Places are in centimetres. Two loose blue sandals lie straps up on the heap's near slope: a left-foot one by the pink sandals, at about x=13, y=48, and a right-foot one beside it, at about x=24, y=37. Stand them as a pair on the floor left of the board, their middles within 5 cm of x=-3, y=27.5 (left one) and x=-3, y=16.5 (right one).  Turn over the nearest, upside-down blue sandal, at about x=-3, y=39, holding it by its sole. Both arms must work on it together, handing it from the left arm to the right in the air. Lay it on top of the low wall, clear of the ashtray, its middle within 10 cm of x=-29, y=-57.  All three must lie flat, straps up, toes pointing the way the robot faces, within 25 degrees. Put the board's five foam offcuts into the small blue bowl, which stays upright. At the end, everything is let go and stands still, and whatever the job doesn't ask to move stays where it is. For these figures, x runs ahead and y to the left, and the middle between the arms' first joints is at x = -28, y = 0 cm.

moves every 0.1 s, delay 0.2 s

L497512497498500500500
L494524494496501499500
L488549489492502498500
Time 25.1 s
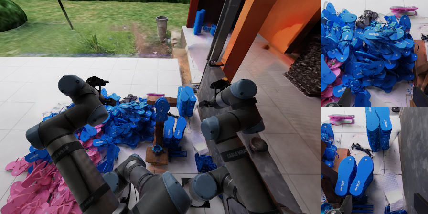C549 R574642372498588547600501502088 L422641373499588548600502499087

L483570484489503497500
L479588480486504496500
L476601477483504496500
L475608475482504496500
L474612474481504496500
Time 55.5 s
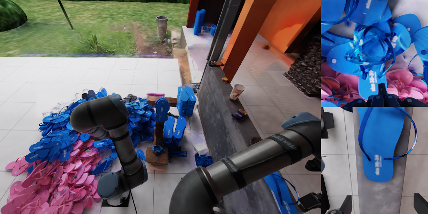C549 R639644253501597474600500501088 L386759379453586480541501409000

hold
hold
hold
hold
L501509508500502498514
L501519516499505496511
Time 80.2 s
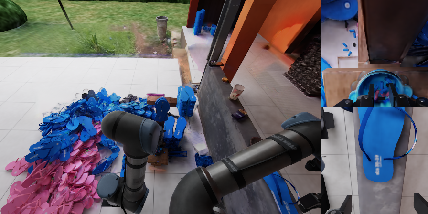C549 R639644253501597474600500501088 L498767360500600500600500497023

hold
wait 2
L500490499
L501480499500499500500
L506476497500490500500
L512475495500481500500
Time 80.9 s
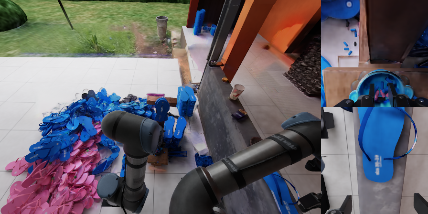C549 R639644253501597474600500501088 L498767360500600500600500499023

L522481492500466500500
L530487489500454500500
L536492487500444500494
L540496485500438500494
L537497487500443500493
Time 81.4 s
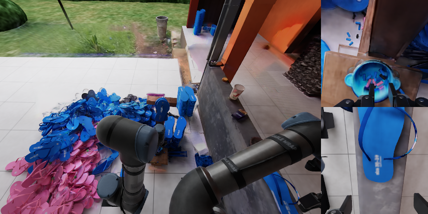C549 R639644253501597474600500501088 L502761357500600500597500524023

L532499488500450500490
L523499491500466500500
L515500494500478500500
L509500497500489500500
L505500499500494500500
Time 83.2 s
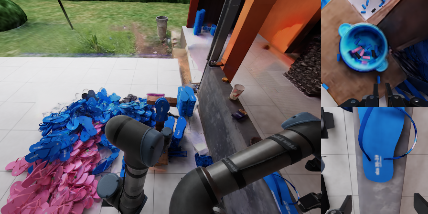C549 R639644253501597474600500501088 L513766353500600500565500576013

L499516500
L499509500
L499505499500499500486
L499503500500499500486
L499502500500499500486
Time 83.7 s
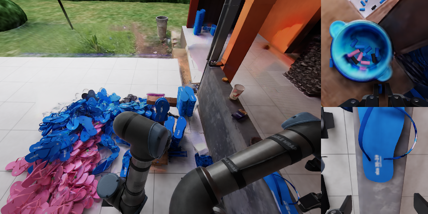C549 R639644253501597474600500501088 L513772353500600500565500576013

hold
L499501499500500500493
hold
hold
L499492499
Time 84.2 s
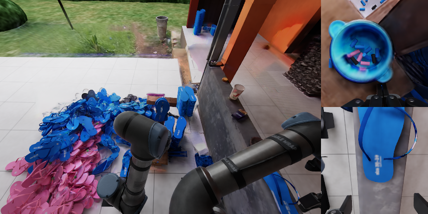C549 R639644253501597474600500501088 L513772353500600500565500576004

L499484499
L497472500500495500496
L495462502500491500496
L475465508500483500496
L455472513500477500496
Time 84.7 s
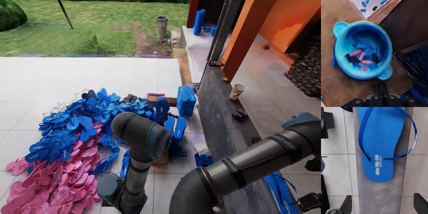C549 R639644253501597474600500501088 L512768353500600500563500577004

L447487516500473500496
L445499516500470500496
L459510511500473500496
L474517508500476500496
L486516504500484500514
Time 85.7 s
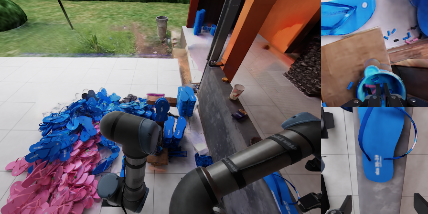C549 R639644253501597474600500501088 L496767359500600500529500596017

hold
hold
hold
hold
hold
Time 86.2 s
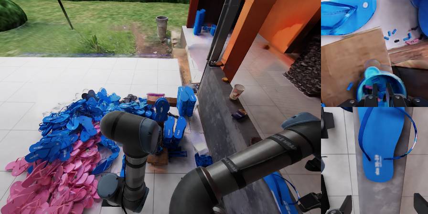C549 R639644253501597474600500501088 L496767359500600500528500596016

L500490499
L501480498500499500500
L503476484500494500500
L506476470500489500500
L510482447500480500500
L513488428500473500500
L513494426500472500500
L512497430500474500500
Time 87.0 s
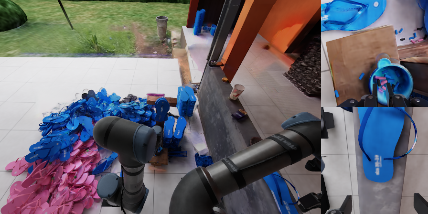C549 R639644253501597474600500501088 L497761352500600500520500598016

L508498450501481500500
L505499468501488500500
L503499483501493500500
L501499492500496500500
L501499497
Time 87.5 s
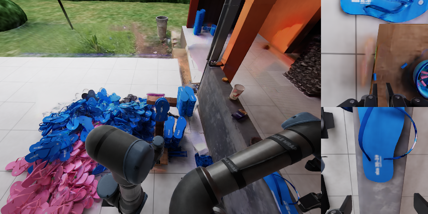C549 R639644253501597474600500501088 L499760333500600500496500600016

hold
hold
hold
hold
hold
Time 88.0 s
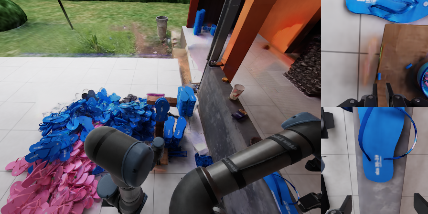C549 R639644253501597474600500501088 L500760332500600500494500600016

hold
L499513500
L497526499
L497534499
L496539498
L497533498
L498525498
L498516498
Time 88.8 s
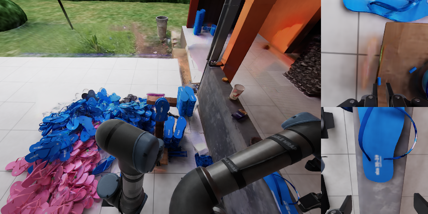C549 R639644253501597474600500501088 L499768333500600500494500600016

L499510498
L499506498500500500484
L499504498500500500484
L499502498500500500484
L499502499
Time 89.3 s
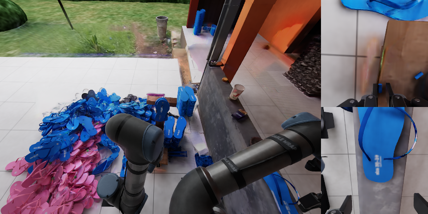C549 R639644253501597474600500501088 L499772333500600500494500600016

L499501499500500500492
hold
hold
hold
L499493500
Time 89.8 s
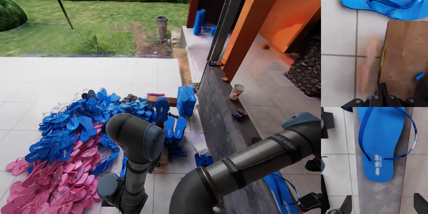C549 R639644253501597474600500501088 L499772332500600500494500600004

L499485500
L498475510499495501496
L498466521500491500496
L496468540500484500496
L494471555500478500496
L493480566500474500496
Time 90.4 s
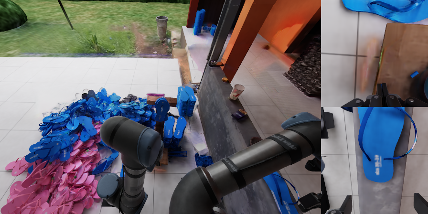C549 R639644253501597474600500501088 L499768334500600499491501600004

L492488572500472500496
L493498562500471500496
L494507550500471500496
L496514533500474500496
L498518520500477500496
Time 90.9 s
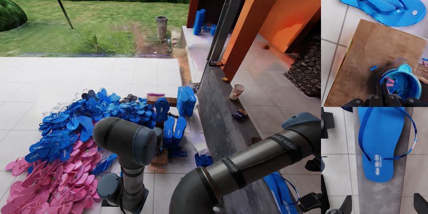C549 R639644253501597474600500501088 L497762352500600499465501594004

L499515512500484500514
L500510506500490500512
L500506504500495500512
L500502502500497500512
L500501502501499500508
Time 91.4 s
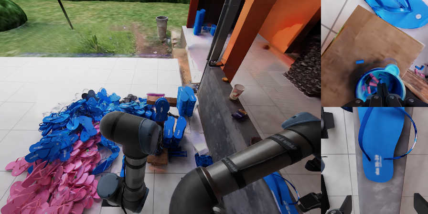C549 R639644253501597474600500501088 L497767358500600499446501584007

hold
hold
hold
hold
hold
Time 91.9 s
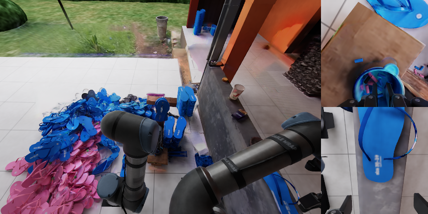C549 R639644253501597474600500501088 L497767359500600500445500584016

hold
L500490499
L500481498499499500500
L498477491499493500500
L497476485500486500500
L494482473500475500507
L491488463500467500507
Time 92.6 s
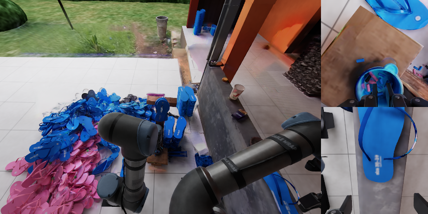C549 R639644253501597474600500501088 L496764358500600499444500583016

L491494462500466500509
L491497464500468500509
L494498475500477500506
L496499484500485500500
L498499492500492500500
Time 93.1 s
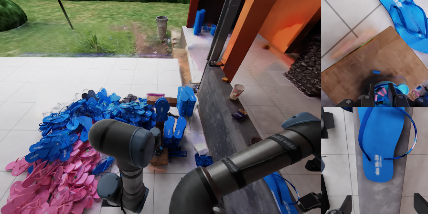C549 R639644253501597474600500501088 L494761348500600499422500562023

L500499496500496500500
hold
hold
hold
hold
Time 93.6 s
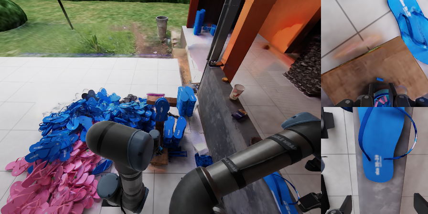C549 R639644253501597474600500501088 L493761345500600499416500554024

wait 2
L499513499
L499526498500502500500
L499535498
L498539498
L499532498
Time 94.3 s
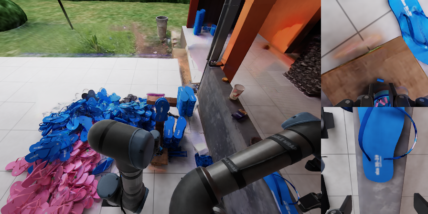C549 R639644253501597474600500501088 L493764345500600499416500555024

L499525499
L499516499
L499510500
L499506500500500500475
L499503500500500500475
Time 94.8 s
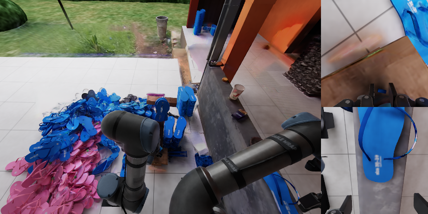C549 R639644253501597474600500501088 L493772345500600499417500555024

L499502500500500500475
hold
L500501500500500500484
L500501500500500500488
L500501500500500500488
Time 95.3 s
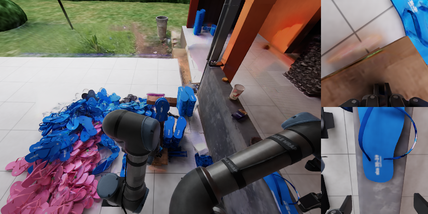C549 R639644253501597474600500501088 L493772345500600499417500555012

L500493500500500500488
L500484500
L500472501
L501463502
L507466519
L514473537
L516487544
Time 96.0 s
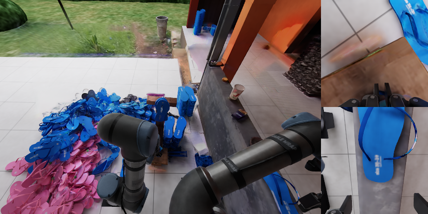C549 R639644253501597474600500501088 L493767345500600499417500555012

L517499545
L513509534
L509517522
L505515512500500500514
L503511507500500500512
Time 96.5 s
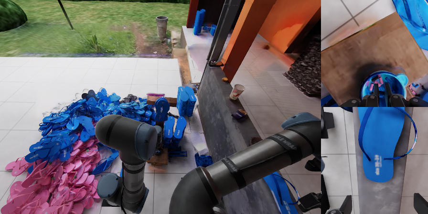C549 R639644253501597474600500501088 L497764356500600499417500555012

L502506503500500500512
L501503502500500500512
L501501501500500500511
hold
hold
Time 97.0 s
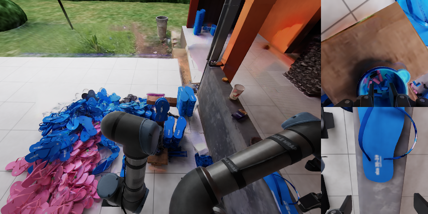C549 R639644253501597474600500501088 L498767358500600499417500556024

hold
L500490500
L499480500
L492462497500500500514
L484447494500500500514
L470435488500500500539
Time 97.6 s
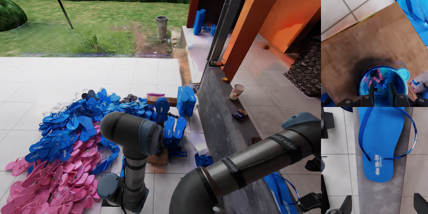C549 R639644253501597474600500501088 L498765358500600499417500555024

L458428481500500500539
L453429478500500500540
L452432477500500500540
L459445480500500500540
L467457483500500500526
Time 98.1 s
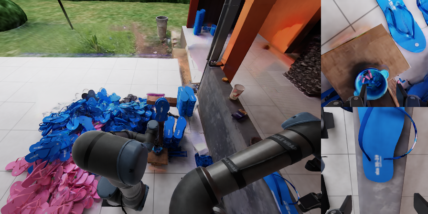C549 R639644253501597474600500501088 L488744355500600499417500555061

L478472488500500500521
L486484492500500500514
L492492495500500500506
L496496496
L498499497
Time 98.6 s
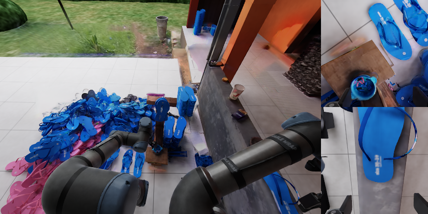C549 R639644253501597474600500501088 L480734351500600500417500555087

L499500498
hold
hold
hold
hold
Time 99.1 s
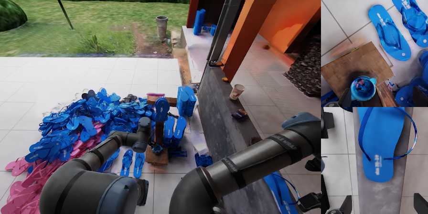C549 R639644253501597474600500501088 L479733351500600500417500555087

hold
hold
hold
hold
hold
